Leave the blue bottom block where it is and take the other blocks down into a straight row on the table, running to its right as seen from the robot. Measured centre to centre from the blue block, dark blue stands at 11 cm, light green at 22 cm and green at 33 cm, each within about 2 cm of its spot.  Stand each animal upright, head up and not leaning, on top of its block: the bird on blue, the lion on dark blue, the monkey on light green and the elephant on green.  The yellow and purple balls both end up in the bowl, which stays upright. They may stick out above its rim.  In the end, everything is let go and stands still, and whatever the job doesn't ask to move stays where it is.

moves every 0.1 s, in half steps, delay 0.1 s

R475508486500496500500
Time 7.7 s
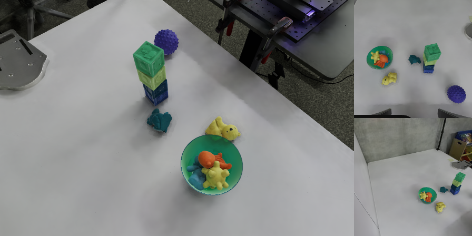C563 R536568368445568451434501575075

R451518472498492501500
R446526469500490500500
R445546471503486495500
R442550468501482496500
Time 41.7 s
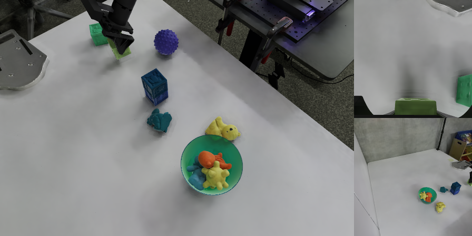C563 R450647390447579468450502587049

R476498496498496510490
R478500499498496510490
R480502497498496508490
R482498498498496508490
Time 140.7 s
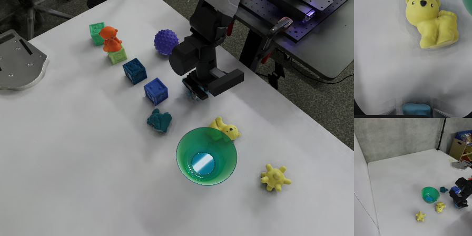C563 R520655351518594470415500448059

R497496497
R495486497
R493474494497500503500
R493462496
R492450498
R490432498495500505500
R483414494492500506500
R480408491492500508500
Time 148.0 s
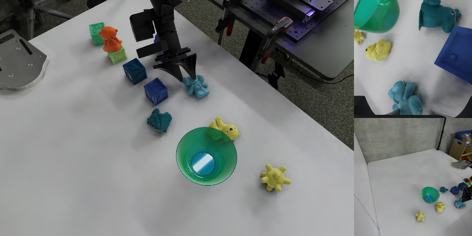C563 R510651361527565429421557522046

R511508496
R511508496
R511508496
R511506496
R509504498
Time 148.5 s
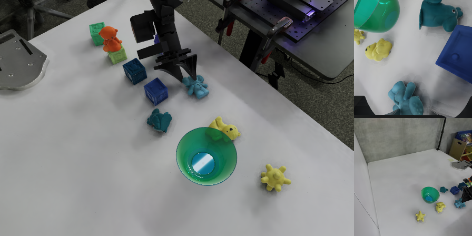C563 R510652361527565429421557522046

R506504499
R506504501
R505504503
R505504503
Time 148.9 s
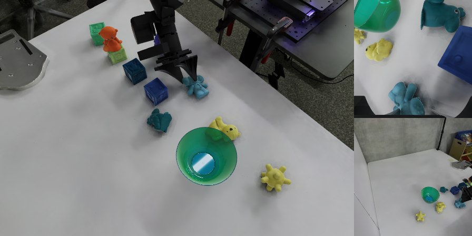C563 R510652360528565429421557522046

R503502503
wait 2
R502500500500500498495
R502500500500500498495
R500500500500500498490
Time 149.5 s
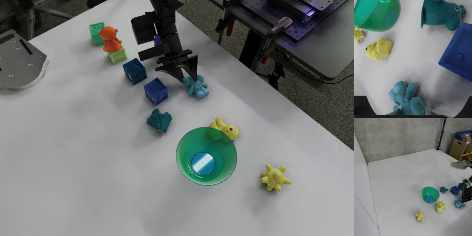C563 R511652360528565430421557522043

R498500500500500500490
R496498499500500500495
R496500501500500502490
R494500501500500502495
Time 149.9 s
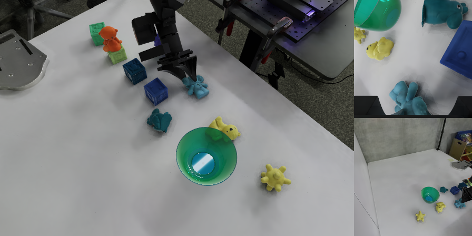C563 R512652360529565429422559522032

R496498501500500502490
R494498501500500502490
R496498501500500502495
R494498501500500502490
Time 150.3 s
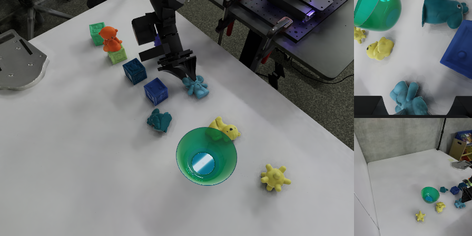C563 R512652360529565429422559522028

R494498501500500502495
R494498501500500502495
R496498499500500502495
R496498499500500502505
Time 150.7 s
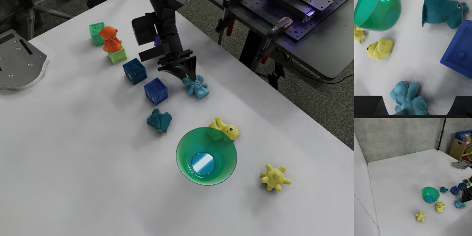C563 R512652360529565429422559522028

R496498499
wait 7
R490488498499500504500
R485476494498500508500
R481462491498500510500
R478448491495500511500
R474438490495500513500
R472430487494500515500
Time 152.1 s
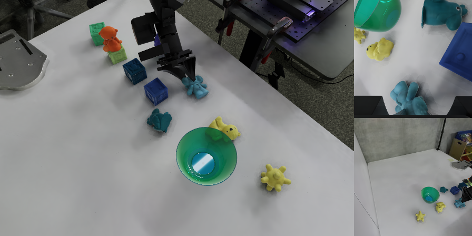C563 R511652360529565429422558521028

R472426487494500515500
R476428488494500515500
R482440490495500511500
R487450493498500510500
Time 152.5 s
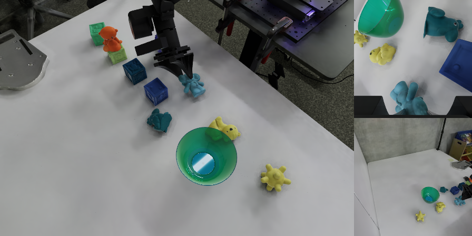C563 R508647359526565428419555520028

R491460494498500508500
R493462494499500506500
R493460494499500506500
R493460494497500505500
R495464495
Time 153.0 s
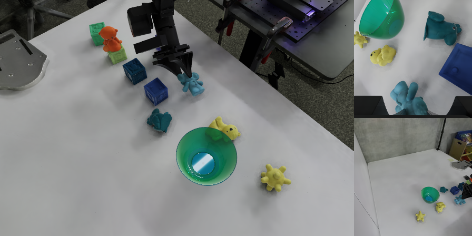C563 R507645359524565428418553520028

R501478496
R506496499
R510506500
R510508500
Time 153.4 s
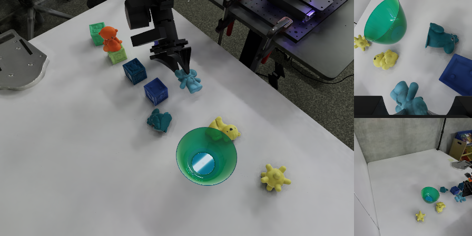C563 R506641358522565427416551520028

R508508500
R508508500
R508508500
R506506499
R506506499
R506506501
R506506501
R506506501
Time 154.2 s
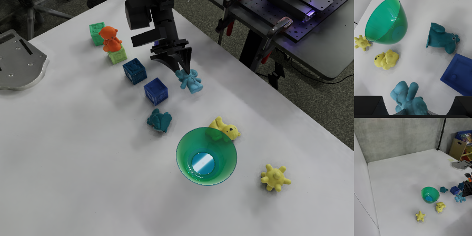C563 R506641358523565427417551520028

R504506501
R502504500
R500504500
R500504500
R486476509504498509500
R473448518506494520500
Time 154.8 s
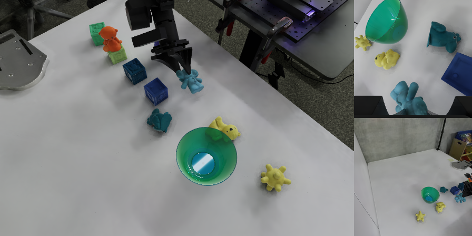C563 R507641358523564427417552520028

R447420531510490537500
R417392540511488556500
R395374545510486570500
R403396537507490559500
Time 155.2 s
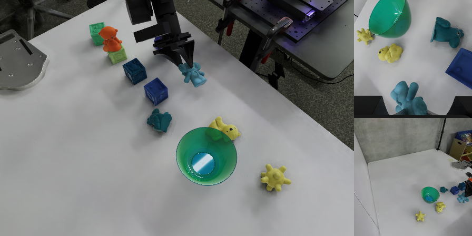C563 R507635362523570432414547518028

R409404546511490556500
R415416554516488555500
R411408563521486560500
R399398569521486567500
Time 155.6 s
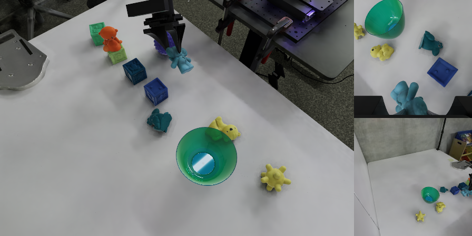C563 R498625367512576436405528515028

R392390573523486569500
R394396574525486568500
R398406574528486564500
R420424561523488551500
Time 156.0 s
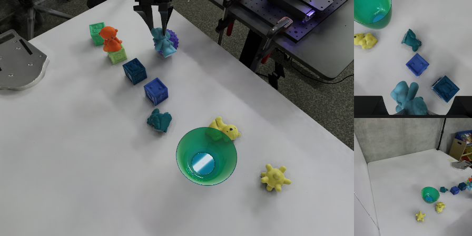C563 R486616375496583444400502509028

R420426561525488549500
R413424566527488552500
R421426557522492546500
R415428564526492547500
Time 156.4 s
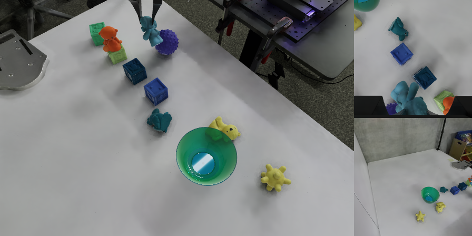C563 R478612382486586452401485502028

R408430569527492550500
R414432560524492545500
R413442564529492544500
R408452569531492542500
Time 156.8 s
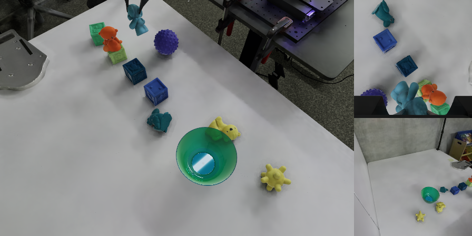C563 R469608389474587459405470496028

R417462563528494537500
R414480568533496535500
R413500572535496533500
R421504565534496529500
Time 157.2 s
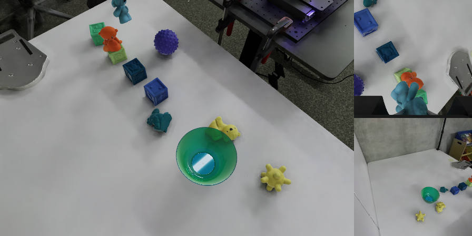C563 R458603395460586467412454488028

R423510566537496527500
R413506566540494532500
R421500557534494529500
R425510556537496525500
